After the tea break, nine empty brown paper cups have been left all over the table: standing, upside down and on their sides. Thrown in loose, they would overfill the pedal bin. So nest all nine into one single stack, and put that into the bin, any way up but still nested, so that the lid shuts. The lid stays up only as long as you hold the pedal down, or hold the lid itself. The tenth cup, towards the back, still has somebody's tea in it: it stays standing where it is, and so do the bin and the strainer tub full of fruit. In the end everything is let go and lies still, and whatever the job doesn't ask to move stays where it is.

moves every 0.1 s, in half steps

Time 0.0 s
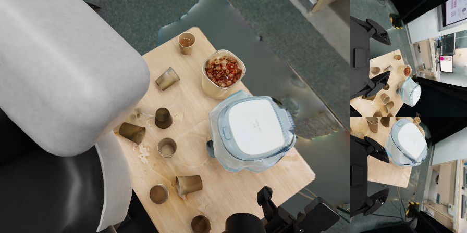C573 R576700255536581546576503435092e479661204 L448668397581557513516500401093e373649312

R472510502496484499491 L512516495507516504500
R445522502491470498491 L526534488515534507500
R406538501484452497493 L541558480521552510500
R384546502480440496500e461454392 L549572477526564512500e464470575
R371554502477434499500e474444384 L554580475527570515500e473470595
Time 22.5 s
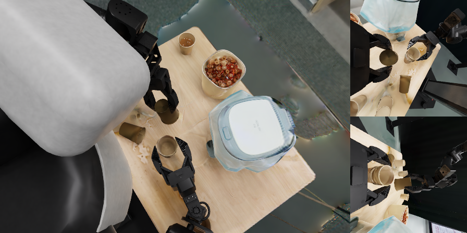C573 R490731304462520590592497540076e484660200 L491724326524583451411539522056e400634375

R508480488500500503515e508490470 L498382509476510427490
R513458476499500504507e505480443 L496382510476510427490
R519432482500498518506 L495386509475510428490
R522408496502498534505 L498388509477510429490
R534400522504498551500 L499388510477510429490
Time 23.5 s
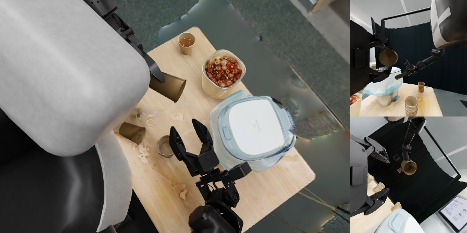C573 R504692314457484589562566542091e492657194 L493673327566500425500600500056e387622377

R542396550503498566500e504514538
R545396549505498568500
R538418541504498554500
R531438532503500540500
R517470514500500521500
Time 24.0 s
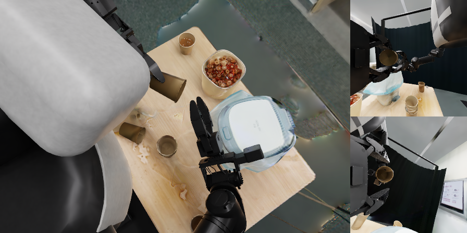C573 R512672324468463587523586545091e493660202 L493673327566500425500600500056e387623377

R507490504
hold
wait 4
R486496509
R472492520
R454492526
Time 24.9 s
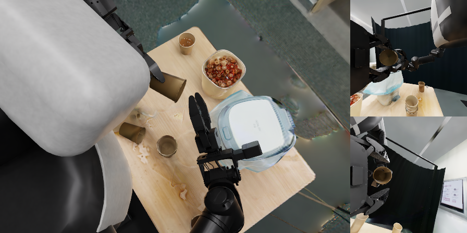C573 R509670327469463588522587545091e492660203 L493673327566500425500600500056e387622377

R446496525
R456498520500498500492
R467500514500498500492
R483500507500500500467
R490500502500500500471e511496491
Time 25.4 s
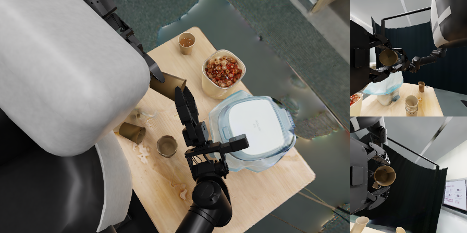C573 R502670330469463588522587544075e488661204 L493673327566500425500600500056e387622377

R497500500500500500478e518496489
R494498500500498500488
R494498500502500501488 L499502502500500500527
R496498499502500501488 L499502502500500500527
L480500511499500502523
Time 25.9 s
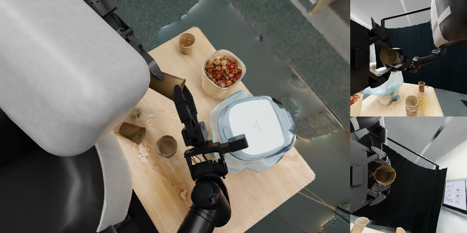C573 R501669330469463587522587545070e489660202 L492673328566500425500600500076e386621378

L462498520499500502510
R502514489492500485490e521490476 L443502530
R504528477487500470490e527484457 L431500533
R507544458478500452490 L439526524506498518500
R508554448470500443490 L453552512512496535500
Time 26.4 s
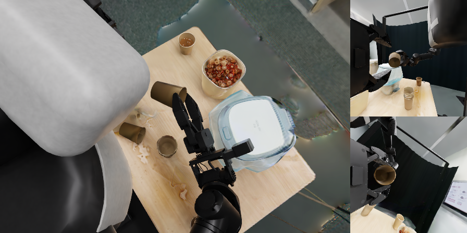C573 R502677325462483591544583534070e494657194 L479677335567508427491600503082e383609381

R513556440467500437490 L447576509518494555500
R511554441469500436490 L434596512522492569500
R510554440470500437490 L426602512525492575500
R507556440470498437490e504456437 L426602509524492573500
R507556440469498436490e500456445 L427600508524492573500
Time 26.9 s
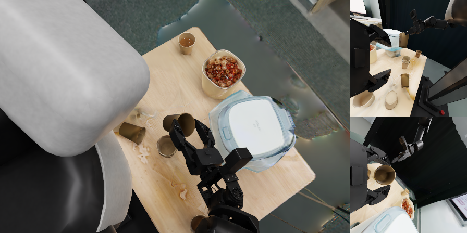C573 R506692310467532589585551514070e499645176 L463704340550563440433572520082e383597384

R509554441469500438490 L428600509524490573500
R507552440469500438490 L432596508522490572500
R504554440469498438490 L438596504522490569500
R497542452475498452490 L455592503520490560500
R493532462481498464490 L465592501517490554500
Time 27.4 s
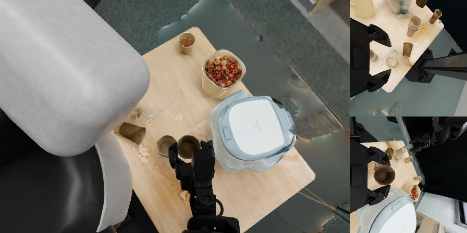C573 R509705296493565576600504505070e501636167 L443730344501592461403511523082e381610380

R493518481489498482490 L483578498509492532500e498612448
R491504495 L501562493502496513500e501582456
L504532498
L507510498
L507500498
